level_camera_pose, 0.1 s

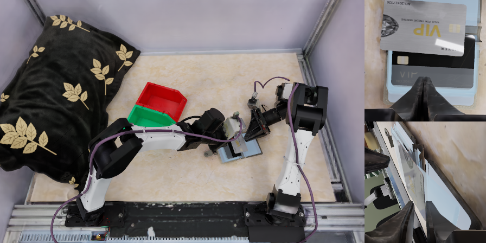R 215 927 452, -88 41 -23, 41 91 5, 12. L 126 906 415, 72 66 22, 30 -1 -95, 0. Camera 953, -4 87 49, 100 4 0
R554732363412541477541591505012 L532727354572566522530499405000

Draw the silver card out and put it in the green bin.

R554734363412542476542591507012
